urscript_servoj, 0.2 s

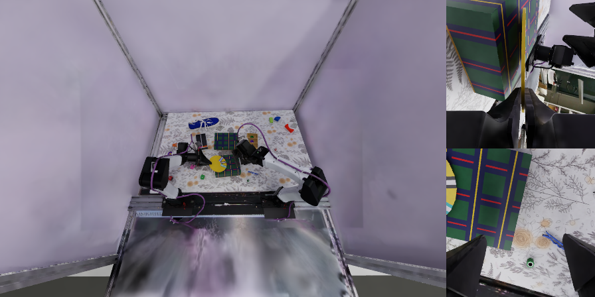R joints 47 77 58 -41 13 24, 228 -96 127, 50 20 -84, 34 -94 -2, 82. L joints -7 90 32 4 67 -39, 229 113 93, 12 -94 -31, 4 -31 95, 3. Camera -169 10 958, 50 2 -86, 0 -100 -2
servoj([0.8188, 1.3515, 1.0161, -0.7103, 0.2336, 0.4185]) # right
rq_move(6) # right
servoj([-0.1153, 1.5780, 0.5600, 0.0781, 1.1769, -0.6756]) # left
rq_move(246) # left

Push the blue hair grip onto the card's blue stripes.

servoj([0.7203, 1.1966, 0.8454, -0.5926, 0.0339, 0.1023]) # right
rq_move(0) # right
rq_move(255) # left
